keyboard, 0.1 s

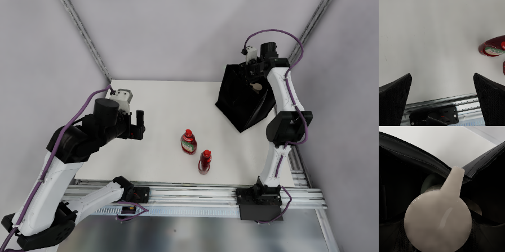R 274 614 647, -32 70 64, 89 0 45, 47. L -219 533 322, 14 63 76, 98 1 -19, 86. Camera 855, 0 86 52, 100 0 0

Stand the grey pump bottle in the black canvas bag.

R> d2 f3 s6 x42
